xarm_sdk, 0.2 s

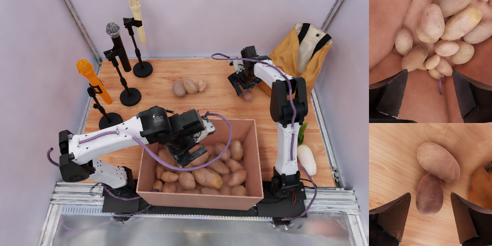R 482 -216 37, 36 10 -93, 53 -84 12, 74. L 83 70 213, 18 -29 -94, -86 -51 -1, 80. Camera -200 15 947, 48 6 -88, 3 -100 -5
right.set_servo_cartesian([482.4, -216.4, 37.4, 172.9, -20.4, 34.6])
right.set_gripper_position(691)
left.set_servo_cartesian([83.4, 70.2, 213.4, -179.6, -19.6, -59.5])
left.set_gripper_position(746)

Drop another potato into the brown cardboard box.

right.set_servo_cartesian([473.9, -219.6, 26.6, 173.5, -18.8, 33.4])
right.set_gripper_position(687)
